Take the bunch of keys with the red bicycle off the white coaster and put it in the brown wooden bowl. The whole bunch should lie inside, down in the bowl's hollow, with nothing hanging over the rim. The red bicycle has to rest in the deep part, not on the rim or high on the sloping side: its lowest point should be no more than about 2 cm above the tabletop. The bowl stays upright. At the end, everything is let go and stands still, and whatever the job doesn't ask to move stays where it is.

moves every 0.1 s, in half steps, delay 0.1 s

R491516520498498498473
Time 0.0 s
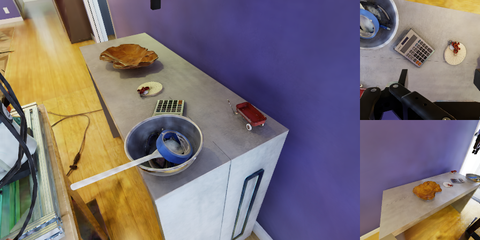C539 R477523379484598514440480578087e381426323

R482534541496498496473
R472558569494496494475
R463574590494496492484
R456594608492496492493
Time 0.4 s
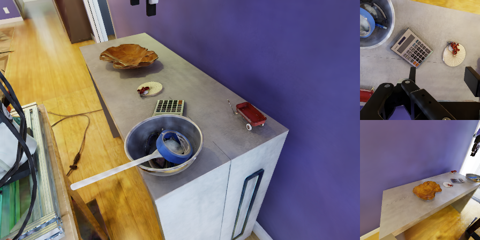C539 R474528384486598512438482577063e381426324

R452606618493496490500
R452616622493496490500
R452624620493496490500
R456630616493496490500
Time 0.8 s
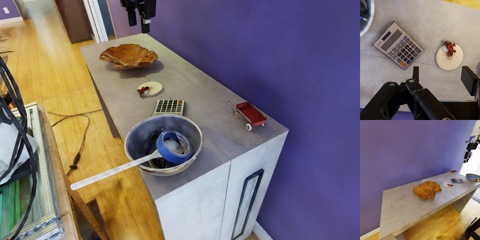C539 R466543401491599506434489575059e387425331

R460636610493496490500
R467638598493494490500
R473640589491494489500
R482630573492494492500
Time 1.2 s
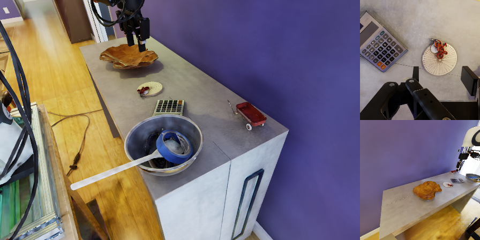C539 R458562417496600503431495573059e397427344

R489618565492496492500
R497598554496498494500
R502582546
R506552532
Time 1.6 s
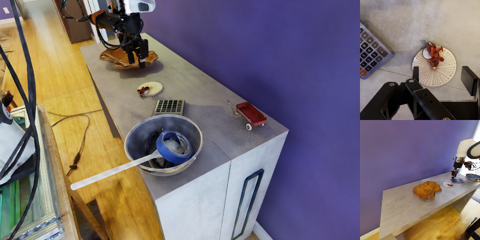C539 R455580424499600499429500571059e407431357

R509526522
R511508517
R511498515
R509494513
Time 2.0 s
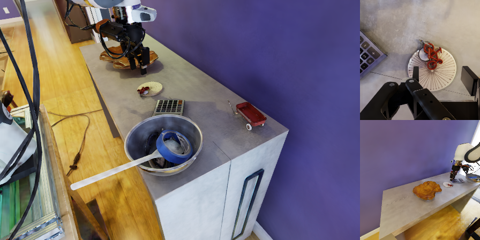C539 R455585426498600499429500571059e411434361

R507496510
R506498508
R504500504
hold
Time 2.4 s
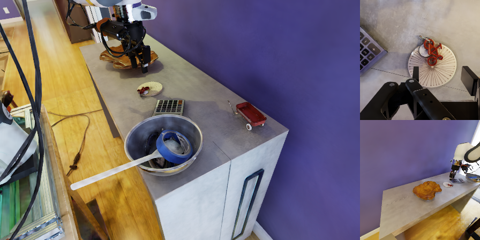C539 R456585427500600499429501571059e411434361

hold
hold
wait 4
R500522502496498496500
R500546504492498494500
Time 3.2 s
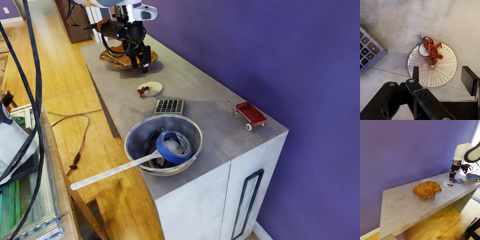C539 R456585428500600499429501571059e412435363

R500568506490496491500
R500582506490498491500
R504582506490498493500
R508576504492498494500
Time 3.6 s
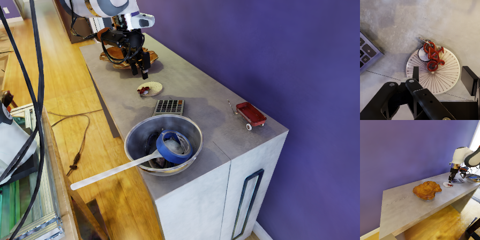C539 R455593428504600495428507569059e414438368

R512562505494498496500
R512550503
R512536501
R510528501
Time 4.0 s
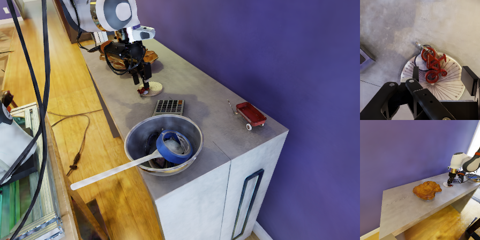C539 R454603429506600492427510568059e417444375

R510516499
R508506498
R508500498
R508498498
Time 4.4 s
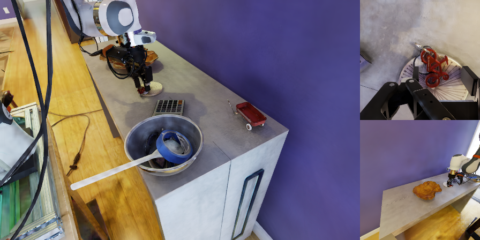C539 R455606429506599492427510568059e418446378

R506498496
R506498496
R504498496
R502498498
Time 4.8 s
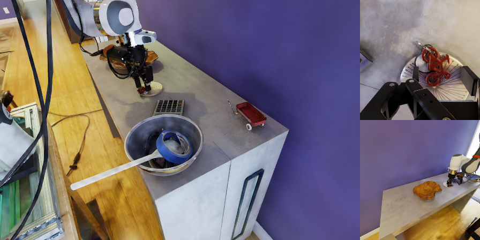C539 R456606429506599492428510568059e418446378

hold
hold
hold
R500498498500500500460
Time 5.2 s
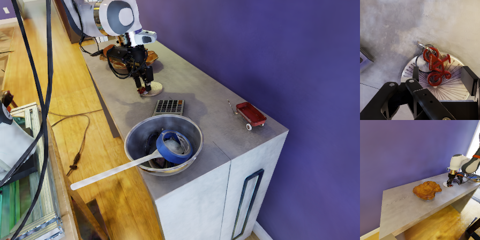C539 R456606429507599492428511568059e418446378

R500498498500500500460
R500498498500500500460
R500498500500500500460
R500498498500500500460
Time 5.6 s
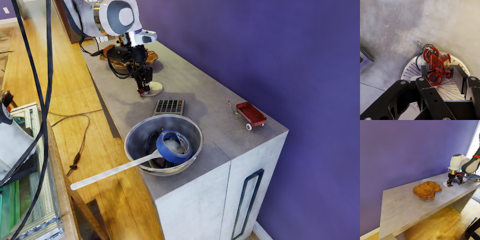C539 R456606429507599492428511568035e418446378

R498500498500500500469
R498500498500500500470
R498500498500500500470
hold
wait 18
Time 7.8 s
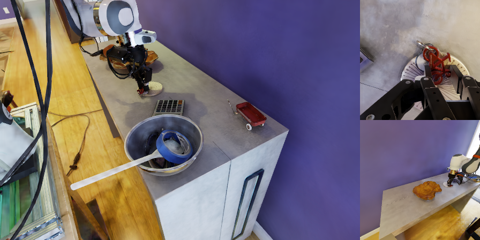C539 R456606429507599492428511568030e418446377

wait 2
R500484500
R500468500
R500442500
R502416502500498500490
R500386504500494502490
R496364508500488504490
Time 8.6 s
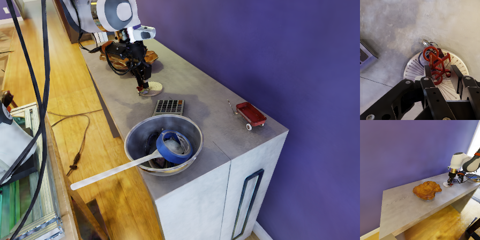C539 R456600429508599492428511568030e416443374

R483346527502484506490
R474336543502480508490
R458354578503478510490
R446376609503478510490
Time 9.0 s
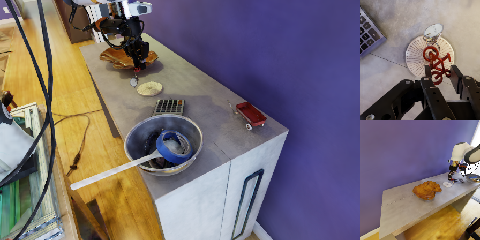C539 R454578434508599494422510562030e408435364

R439420639503478510490
R434458659501476512490
R431490671501476514490
R433510679499476514490
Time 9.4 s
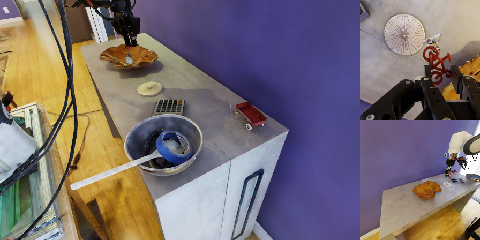C539 R445567453508600497416508553030e404434365

R439526675499478514490
R445532669499480514490
R454532652499482514490
R461530638499484512490
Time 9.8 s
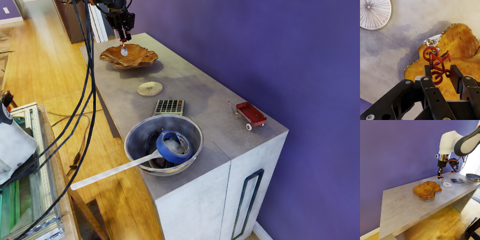C539 R436569472506600499411506546030e406440375

R468524616499488512490
R473520601497492510490
R482514571498494508490
R489506550498496508490
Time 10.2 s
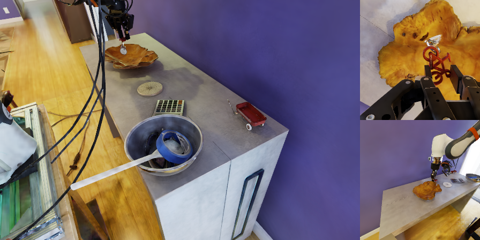C539 R431573486503600499409503541030e408447384

R494502532498498506490
R497498522498498506490
R497496518498498506490
R495496518498498506490
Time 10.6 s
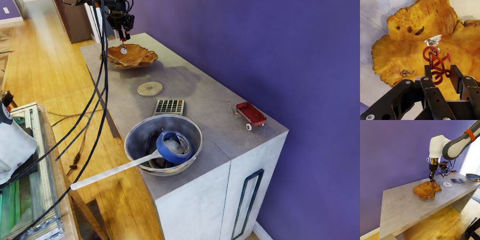C539 R431574489503600499409503541030e408450387

R495498518500498506490
R495500514
R496502508
hold
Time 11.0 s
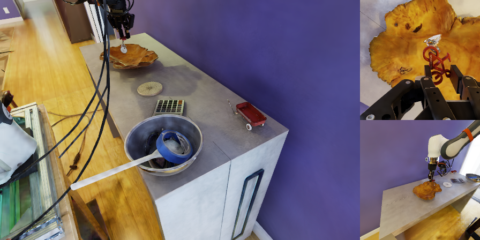C539 R431573491502600499408502540030e409451388

hold
hold
R498496496
R498496498
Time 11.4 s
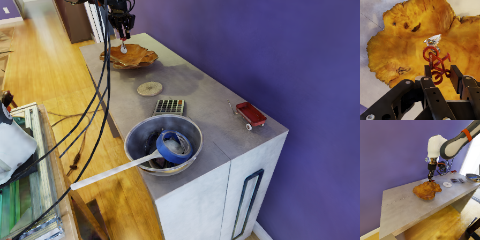C539 R431574491500600499408501540030e410452388

R498498496
R500498496
R500498496
R500498496
R500498496
R502518498
R504540502
R506566508
R507588516
R508600538
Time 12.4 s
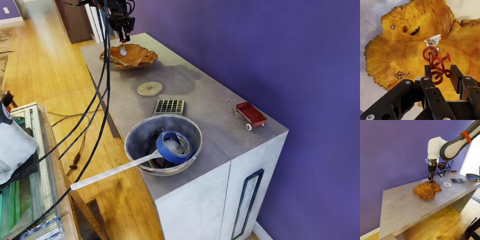C539 R430578490499600497408500540030e410453389

R509602561
R508592577504500494490
R508582587504498492490
R508574583504498492490
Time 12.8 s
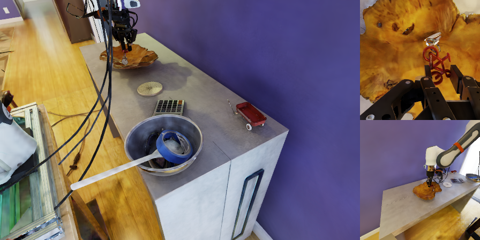C539 R429590494497600497408498540030e412462395

R508570575502500492490
R511564559503500490490
R514560547501500490490
R514550535501500490490
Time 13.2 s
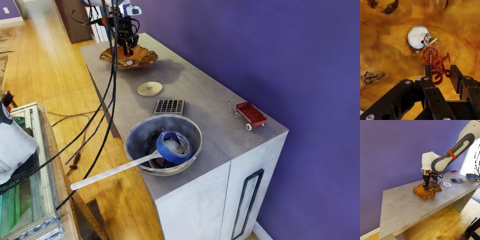C539 R427598502496600499408497539030e412471401

R515542529501502490490
R517530523501502490490
R517520517499500490490
R515514513499500490490
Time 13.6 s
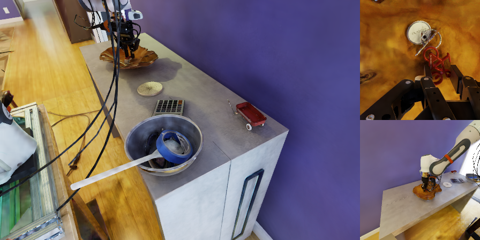C539 R427602505496600499408497540030e412476404

R513512511499500490490
R512512509499500490490
R512512507499500490490
R510512505498500492490
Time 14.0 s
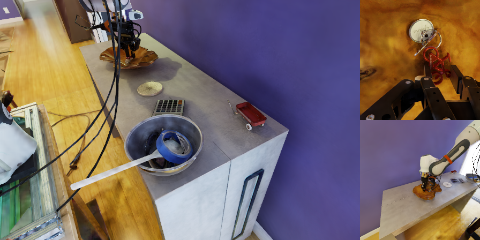C539 R428603506498600499408498539030e412477404

R506510502
R504508500
R504502500
hold
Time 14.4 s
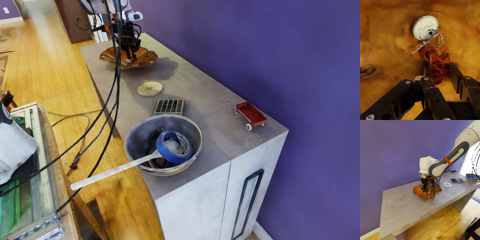C539 R429604507501600499408501539030e411479405

hold
hold
hold
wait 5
R498498498500500500526
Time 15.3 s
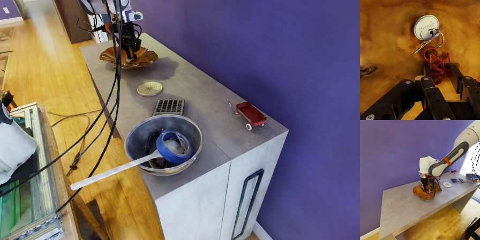C539 R429604507501600499408501540030e411479405

R498498498500500500526
R498496498500500500526
R498496498500500500519
R498480498500500500511
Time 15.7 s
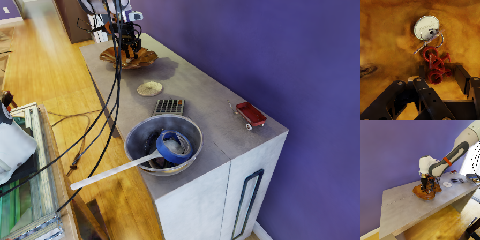C539 R429604507501600499408501540049e411479405

R498464498
R498438494
R497420490
R493400482
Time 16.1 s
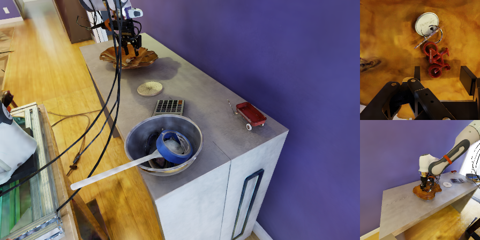C539 R430598508502600499408502540056e411475404

R487388473
R484388467
R482394461
R482412461
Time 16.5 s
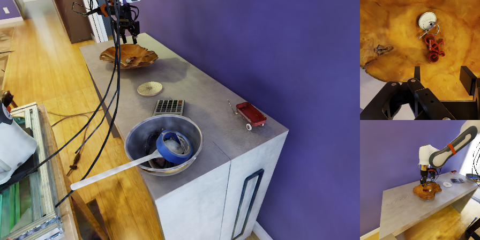C539 R431584507503600499408503539056e409468400

R480428461500502506500
R482456469500502508500
R481480475500502508500
R483496483500502508500
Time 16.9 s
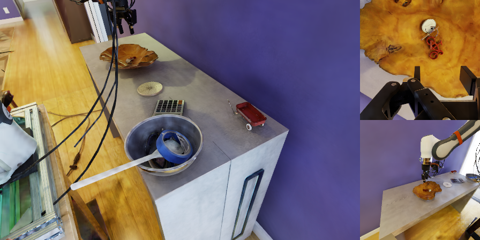C539 R430573504504600498408504539056e408460396

R483504487502502508500
R484504491502502508500
R484500495502502508500
R490498497502500506500
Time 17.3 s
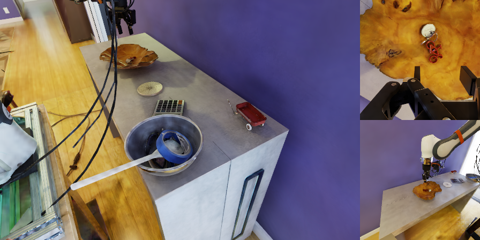C539 R429573502502600497408503540056e408459395

R494496500
R498498500
hold
hold
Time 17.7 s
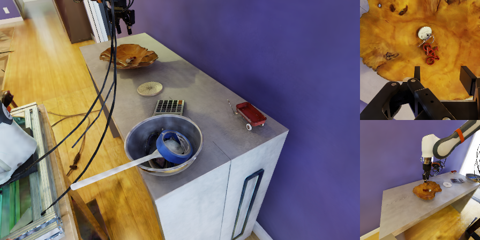C539 R428573501500600498409501540056e408458394

R500502504
R500502504
R500502504
R502502504
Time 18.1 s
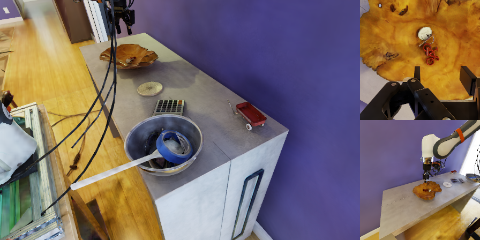C539 R428573501500600498408501540056e408458394

hold
hold
hold
hold
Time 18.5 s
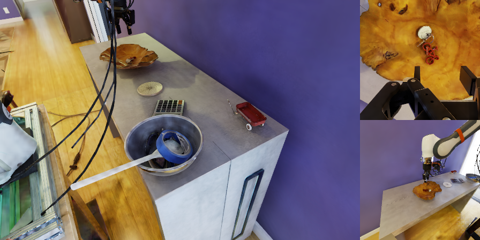C539 R428573502500600498408501539056e408458394

hold
hold
hold
hold
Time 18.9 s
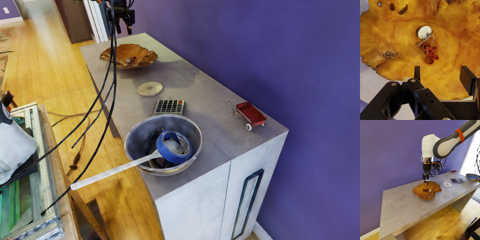C539 R428573502500600498408501539056e408458394

hold
hold
hold
hold
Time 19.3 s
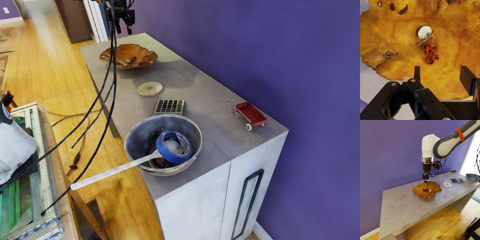C539 R428573502500600498408501539056e409458394

done
